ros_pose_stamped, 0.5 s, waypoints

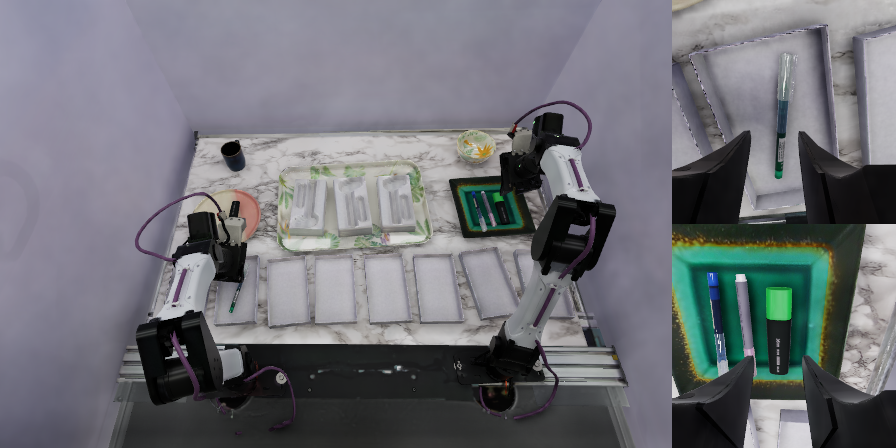R 446 -423 99, 40 1 -92, 2 -100 0, 39. L 253 339 56, 39 -7 -92, -17 -98 0, 39. Camera -151 58 962, 51 1 -86, -4 -100 -3
right_pose: {position: {x: 0.4462, y: -0.4234, z: 0.0985}, orientation: {x: -0.979, y: -0.009, z: -0.206, w: 0.004}}
right_gripper: {position: 0.0389}
left_pose: {position: {x: 0.2531, y: 0.3395, z: 0.0562}, orientation: {x: 0.976, y: -0.085, z: 0.202, w: 0.019}}
left_gripper: {position: 0.0392}

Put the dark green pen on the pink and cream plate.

right_pose: {position: {x: 0.4462, y: -0.4234, z: 0.0985}, orientation: {x: -0.978, y: -0.009, z: -0.206, w: 0.004}}
right_gripper: {position: 0.0393}
left_pose: {position: {x: 0.2221, y: 0.3350, z: 0.0586}, orientation: {x: 0.975, y: -0.097, z: 0.201, w: 0.020}}
left_gripper: {position: 0.0394}
